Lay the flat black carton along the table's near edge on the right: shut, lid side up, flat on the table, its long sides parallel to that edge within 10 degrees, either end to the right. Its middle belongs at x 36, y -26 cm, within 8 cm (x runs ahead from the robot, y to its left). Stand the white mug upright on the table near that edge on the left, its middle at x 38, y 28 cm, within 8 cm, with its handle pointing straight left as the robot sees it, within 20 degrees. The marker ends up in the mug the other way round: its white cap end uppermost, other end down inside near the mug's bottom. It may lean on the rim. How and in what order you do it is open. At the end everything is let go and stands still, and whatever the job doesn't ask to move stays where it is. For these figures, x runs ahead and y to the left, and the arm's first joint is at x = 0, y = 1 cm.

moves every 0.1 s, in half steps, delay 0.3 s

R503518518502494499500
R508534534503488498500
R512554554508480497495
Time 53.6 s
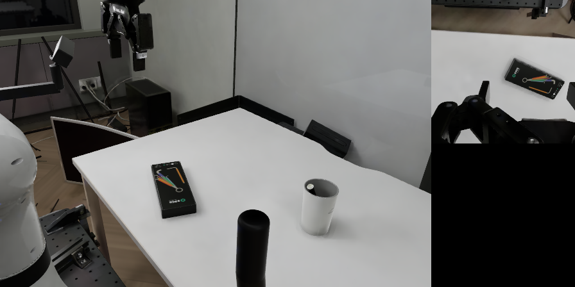C528 R457548416492600503435493576084e385485323

R511568567508476497495
R509572574509474498500
R507572578510472500500
R505570579510472500500
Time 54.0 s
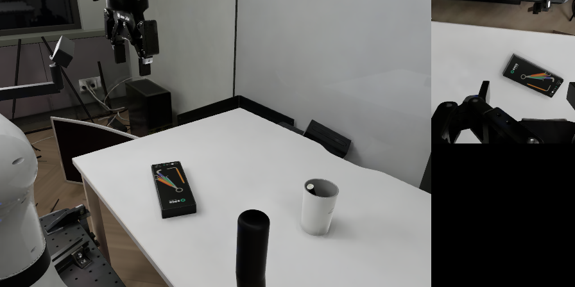C528 R459552420495600505431493572081e386484324

R507570581510472500500
R501548560508480501500
R499548561510480503494
R500550566511478501494
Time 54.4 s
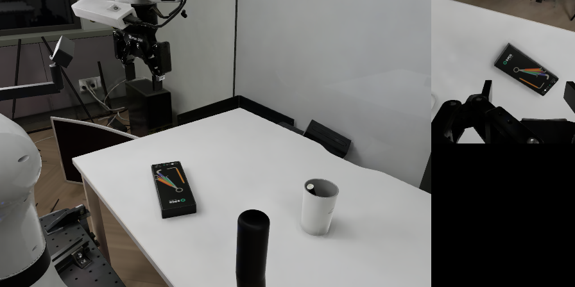C528 R462563430497600507422493562079e393480329

R502558574513476500494
R498546557508482501500
R500550558508482501500
R502552564510480503500
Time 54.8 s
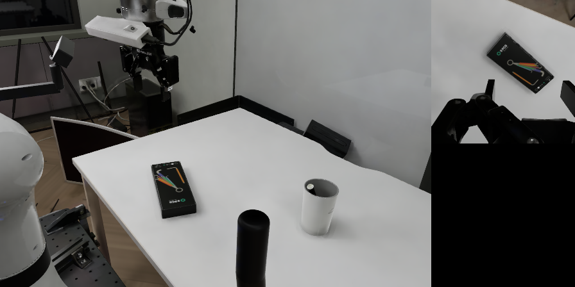C528 R464571438498599511416492553073e399476335

R503560573511476501500
R500546558510482503500
R502550562508480501494
R505550569510478500494
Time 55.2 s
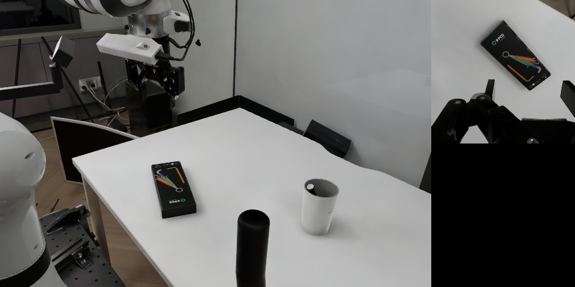C528 R466579446498599514411492544073e405474342

R508554579511476501494
R504540565510482503500
R505546569510482503500
R509548574510480503500
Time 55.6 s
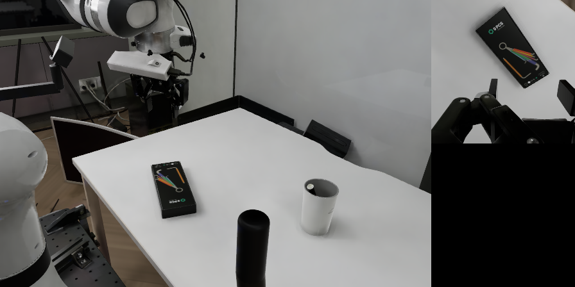C528 R467589454499598517406493533067e413472351

R509556581511476501500
R508542567508482501500
R505548569508482501494
R503550573510480500494
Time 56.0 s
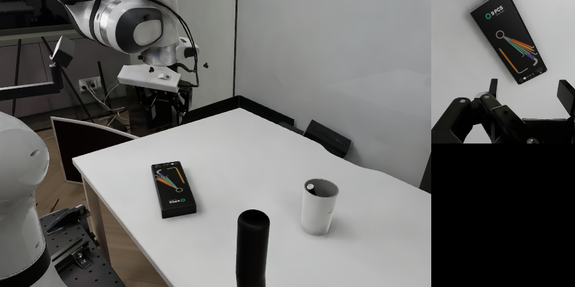C528 R468595461498598520403493524067e418472359

R501558583512478499494
R500544566508484501500
R495548569508484501500
R492552575510480500500
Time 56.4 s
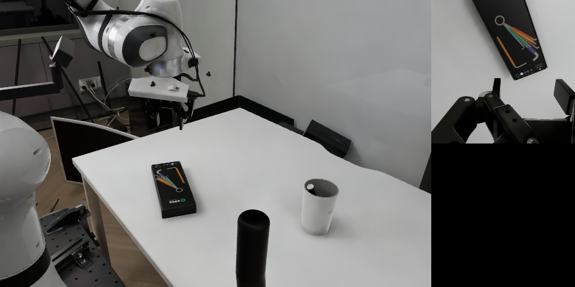C528 R469603469497597523401493514061e424474369

R488558583512476499500
R488544567510482500500
R483548569510482500494
R479550571510482500494
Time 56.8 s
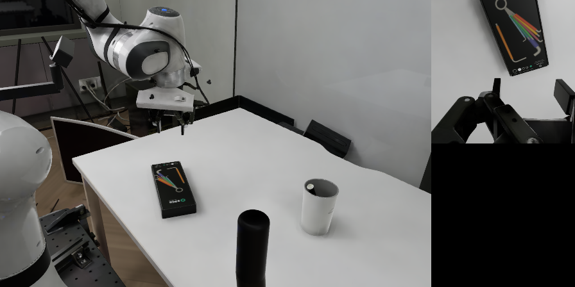C528 R468612478495596526400495502061e430478380

R473556579512478499495
R480542566509484498500
R479546564509484498500
R479542561510484500500
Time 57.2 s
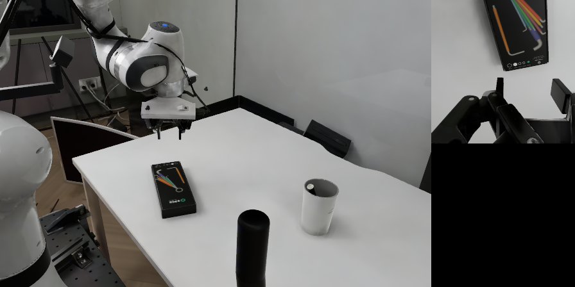C528 R465620485494596529400496492054e434482388

R475540560510484500500
R476536557510486500500
R484528548508490501500
R489522541508492501495
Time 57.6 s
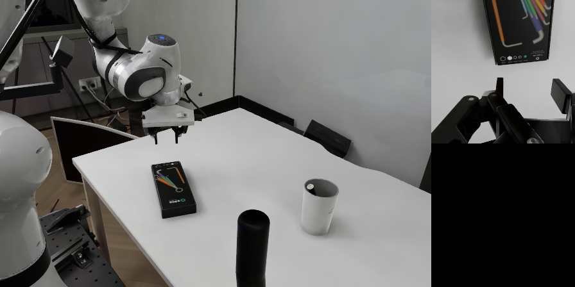C528 R461627492493595531402498483055e437487396

R492516536508492501495
R494512532507494500495
R492510529506494501500
R492508529506496501500
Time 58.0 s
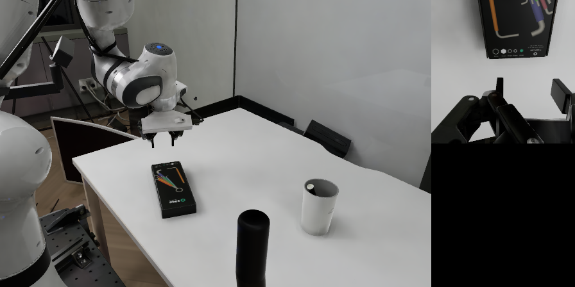C528 R458632497492594532403499477050e440491400

R492508529506494501500
R492508529506494501500
R494508525506496501500
R496504521
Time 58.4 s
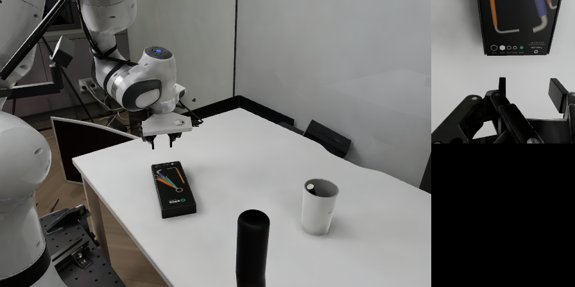C528 R456634499491594533403500474050e441493402

R501500517
R501498514
R501496514
R501496514
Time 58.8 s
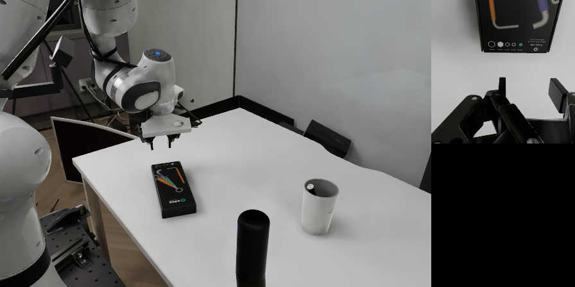C528 R455635500491594534404500473050e441494403

R501496512
R502498509
R501500504
hold
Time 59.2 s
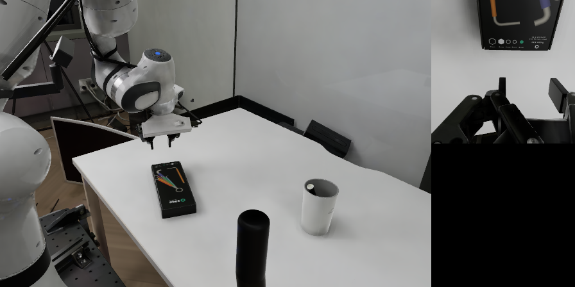C528 R456635501491593535404501472050e442494403

hold
hold
hold
hold
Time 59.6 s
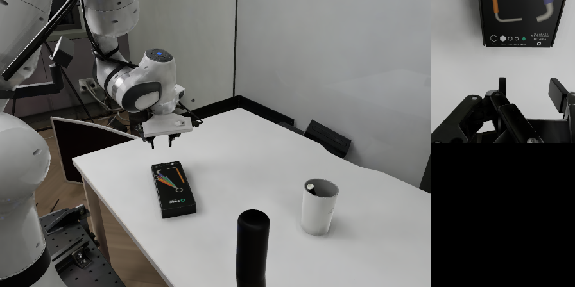C528 R456635502490593535404500473050e442495404

R500516520
R502532542
R502560554
R501582557
R504578545
R508582530
R508582517
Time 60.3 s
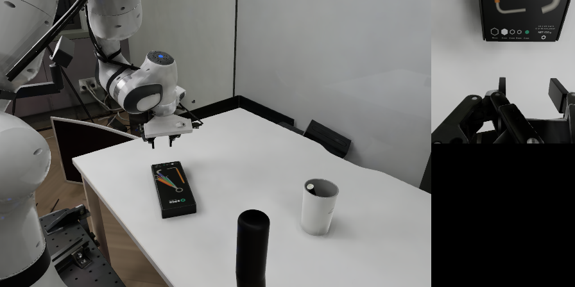C528 R455638506489593536404499473050e443499407

R511562494
R512542476498496494500
R513520455499494496500
R514502439498494497500
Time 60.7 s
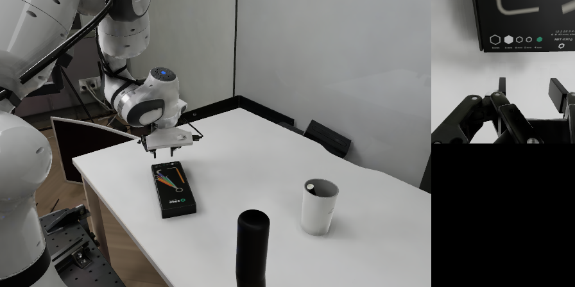C528 R455650510489593536403498474050e446508414

R512494415496488498500
R511490396492484496500
R504486406492486496500
R505484392485484494500
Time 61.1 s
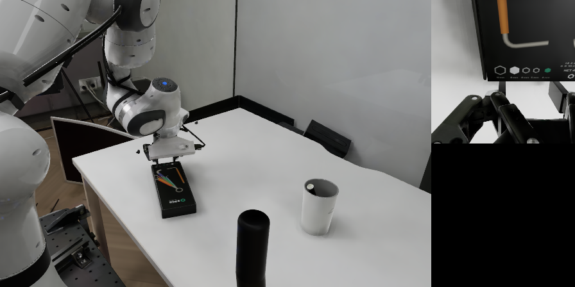C528 R458656506490593536403500474050e450511414

R505484382483482491500
R505484385481482492500
R512484375478482491500
R518484370474482490500
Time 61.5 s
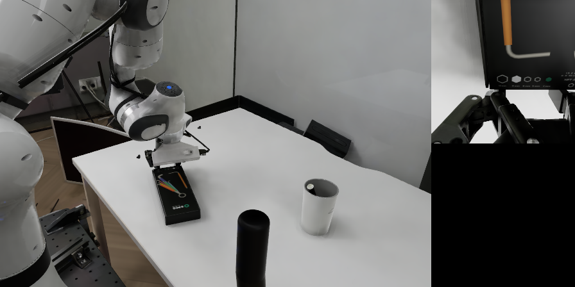C528 R460656496489594533405500469050e454508410

R519484377475484491500
R522484375474484490500
R521482373473484488500
R518482383476486488500
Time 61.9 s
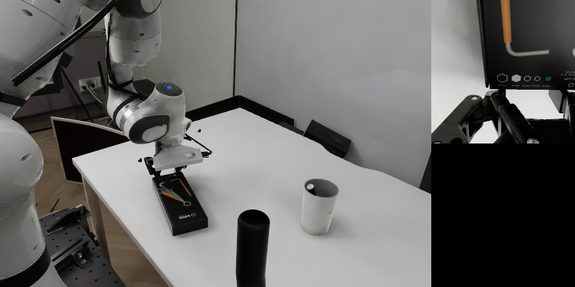C528 R462657485490596527407500464050e452504407

R520480379476486488500
R522478377477486490500
R520478386480488490500
R526478379481490492500
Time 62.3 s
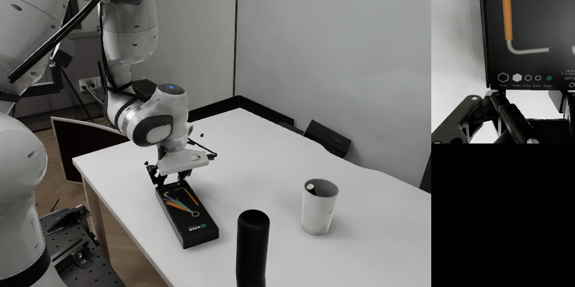C528 R466657471493598516410501457050e449500405

R527480378481488492500
R525478388484488492500
R500500500500500500500
R500500500
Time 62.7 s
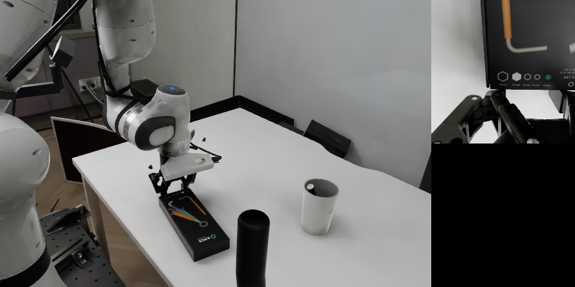C528 R470657461496599510411501454050e447497404

R496500508
hold
hold
R500502497
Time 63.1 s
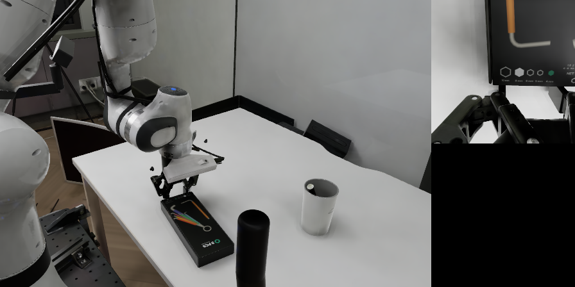C528 R471657459496599510412501452050e447497403

hold
hold
hold
hold
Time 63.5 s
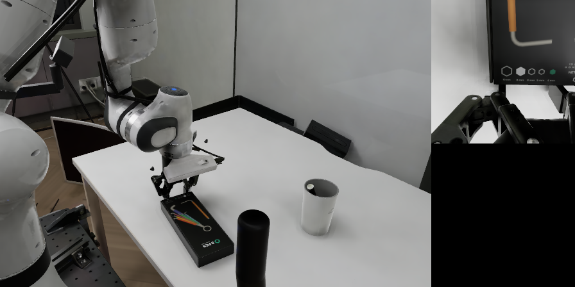C528 R471657459496599510412501453050e448497403

hold
hold
hold
hold
